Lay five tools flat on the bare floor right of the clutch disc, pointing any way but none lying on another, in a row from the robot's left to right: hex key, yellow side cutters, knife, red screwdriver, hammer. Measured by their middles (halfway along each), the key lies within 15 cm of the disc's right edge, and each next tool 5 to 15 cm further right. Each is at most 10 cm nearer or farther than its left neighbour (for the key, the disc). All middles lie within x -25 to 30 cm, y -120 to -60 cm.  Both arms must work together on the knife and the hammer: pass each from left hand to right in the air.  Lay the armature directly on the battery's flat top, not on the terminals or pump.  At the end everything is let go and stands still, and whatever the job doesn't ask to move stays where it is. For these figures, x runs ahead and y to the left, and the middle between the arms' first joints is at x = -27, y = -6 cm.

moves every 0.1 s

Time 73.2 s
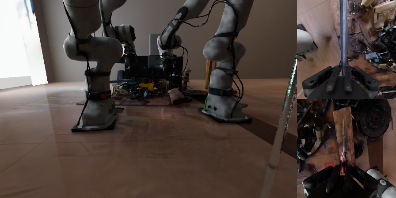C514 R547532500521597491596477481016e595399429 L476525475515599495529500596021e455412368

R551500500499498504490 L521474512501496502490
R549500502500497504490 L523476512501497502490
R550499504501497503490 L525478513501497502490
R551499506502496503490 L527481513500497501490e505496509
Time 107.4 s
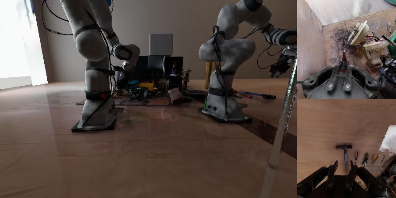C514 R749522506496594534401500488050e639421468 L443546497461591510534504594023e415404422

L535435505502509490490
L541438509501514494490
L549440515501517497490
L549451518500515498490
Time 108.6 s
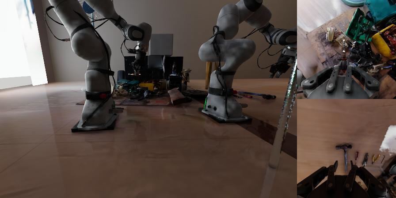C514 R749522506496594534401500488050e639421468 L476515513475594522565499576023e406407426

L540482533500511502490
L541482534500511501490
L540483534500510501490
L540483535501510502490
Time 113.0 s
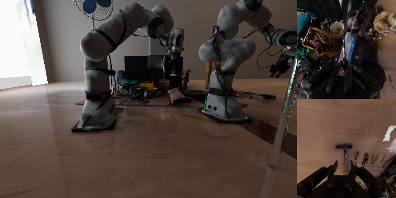C514 R749522506496594534401500488050e639421468 L562510568496594534600500509023e498441445

L503500501
L503501499
L502502499
hold
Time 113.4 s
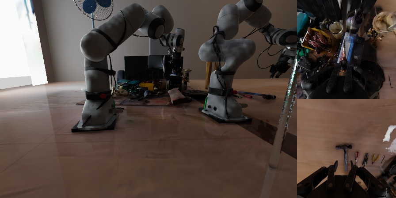C514 R749522506496594534401500488050e639421468 L563510568497594534600500509023e498441446

hold
hold
L499498500
L499499500
L499499500
L498499500
L498499500
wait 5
L500503499
L500506499
L500509499
L500511499
L500514500
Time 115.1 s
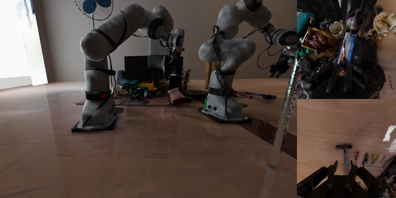C514 R749522506496594534401500488050e639421468 L563510569497594534600500509023e498442446

L500515499500501500490
L501516499
L501514499
L501511498
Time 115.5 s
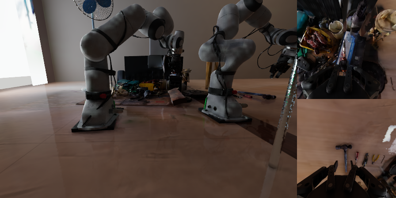C514 R749522506496594534401500488050e639421468 L563513569497594535600500509023e498442446

L501509498
L501508498
L501508498
L501509497
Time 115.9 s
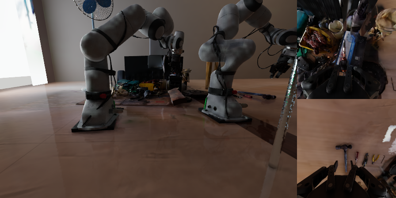C514 R749522506496594534401500488050e639421468 L563514569497594535600500509023e498442446

L502509497
L502509497
L502509498
L501509498
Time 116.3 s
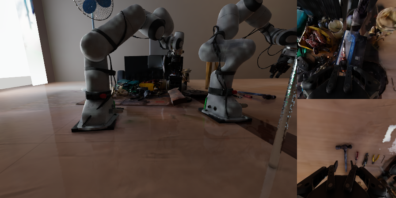C514 R749522506496594534401500488050e639421468 L563515569497594535600500509023e499443446

L501509498
L501509498
L501509497
L502509497
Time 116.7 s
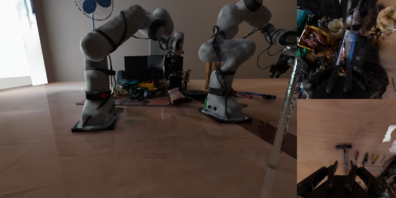C514 R749522506496594534401500488050e639421468 L563516569497594535600500509023e499443446

L502509497
L502509497
L501509497
L501510497
L501511497
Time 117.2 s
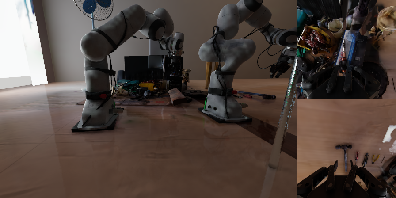C514 R749522506496594534401500488050e639421468 L563517569497594535600499509023e499443446

L501511497
L501511497
L501511497
L501511497
L501511497
L501511496
L500500500500500500490
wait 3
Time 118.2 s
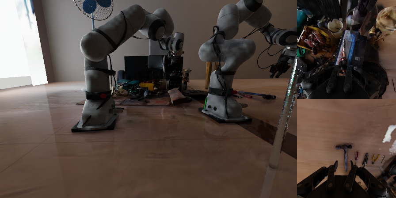C514 R749522506496594534401500488050e639421468 L563517570498594535600499509023e499443446

L500499500500500500516
L500499500500500500516
L500499500500500500516
L500498500500500500508
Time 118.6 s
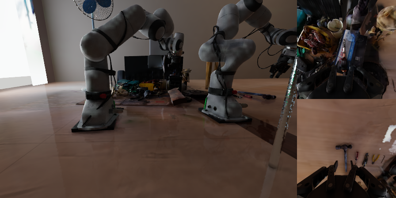C514 R749522506496594534401500488050e639421468 L563517569498594535600499509038e499443446

L500483495
L500469489
L495452477
L490439466
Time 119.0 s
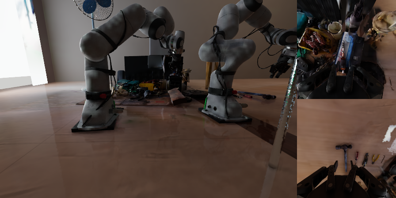C514 R749522506496594534401500488050e639421468 L565511568498593537600498508038e498440443

L479438455
L469442448497499501500
L462453444497499501500
L458463442496498501500e464444450
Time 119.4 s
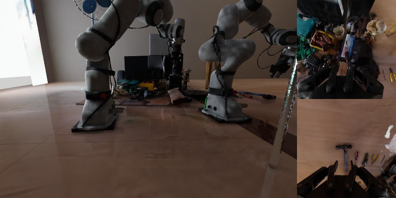C514 R749522506496594534401500488050e639421468 L560493558499592538600498508038e494428433

L466480454496498501500e471459463
L476493468497498501500
L485502482497499502500
L489505492
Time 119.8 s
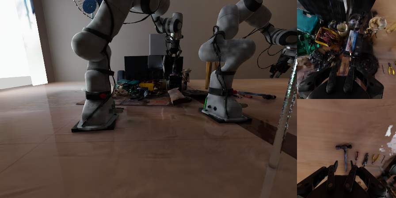C514 R749522506496594534401500488050e639421468 L555489549500594535600498508038e489420425

L491503497
L492501497
L495499497
L498498496
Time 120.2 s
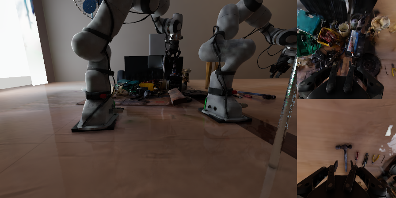C514 R749522506496594534401500488050e639421468 L553490549497593536600500509038e489420425

L499498496
L499498497
L499499498
hold
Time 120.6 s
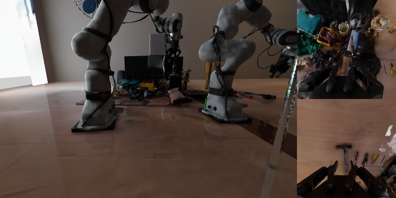C514 R749522506496594534401500488050e639421468 L553489548498594535600499509038e487419425

hold
hold
hold
hold
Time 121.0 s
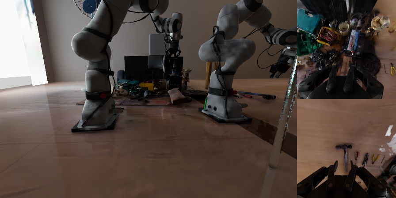C514 R749522506496594534401500488050e639421468 L553489548498594535600499509038e487419425

hold
hold
hold
hold
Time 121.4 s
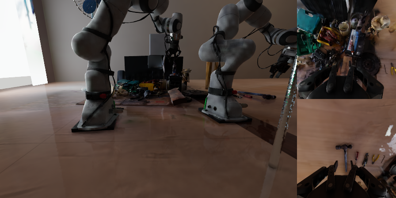C514 R749522506496594534401500488050e639421468 L553489548498594535600499509038e487419425

hold
hold
hold
hold
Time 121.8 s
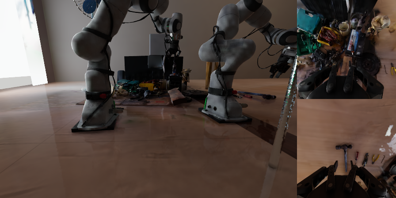C514 R749522506496594534401500488050e639421468 L553489548497594535600499509038e487419425

done
